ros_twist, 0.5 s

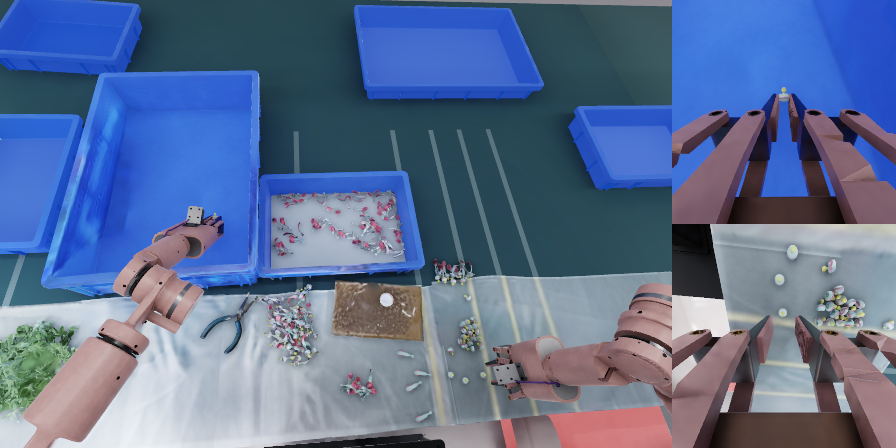R 397 -252 47, 1 -1 -100, 100 8 1, 25. L 752 315 27, 63 -8 -77, -13 -99 0, 10. Camera 388 105 755, 43 -8 -90, -6 -100 6

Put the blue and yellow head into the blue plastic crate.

right_twist: {linear: {x: -0.001, y: 0.011, z: -0.024}, angular: {x: 0.00, y: -0.01, z: -0.01}}
right_gripper: {position: 0.026}
left_twist: {linear: {x: -0.001, y: 0.001, z: -0.001}, angular: {x: 0.00, y: 0.00, z: 0.00}}
left_gripper: {position: 0.026}
